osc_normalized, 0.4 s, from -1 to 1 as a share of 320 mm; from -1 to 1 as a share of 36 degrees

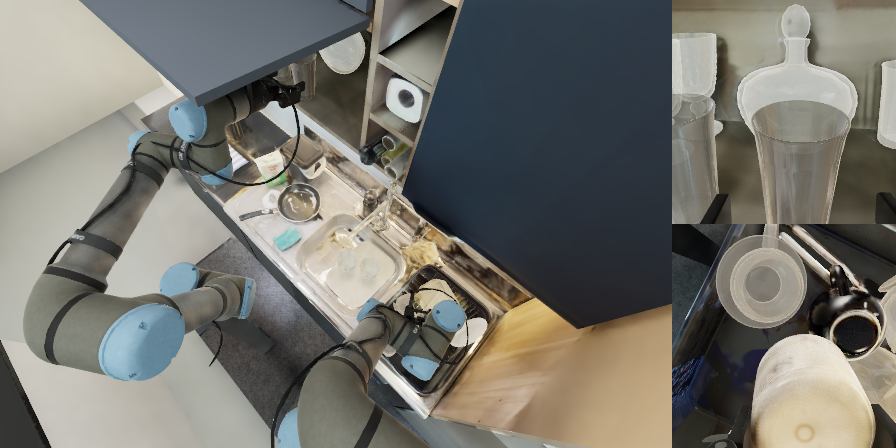R 429 -335 205, 0 0 -100, 89 46 0, 69. L 531 326 760, 96 13 -26, 14 -99 0, 87. Camera 114 -256 1300, 33 33 -88, 71 -70 0

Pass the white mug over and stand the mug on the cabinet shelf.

[0.001, 0.001, 0.058, 0.000, 0.000, 0.000, 0.35, -0.044, -0.006, 0.034, 0.000, 0.000, 0.000, -0.99]
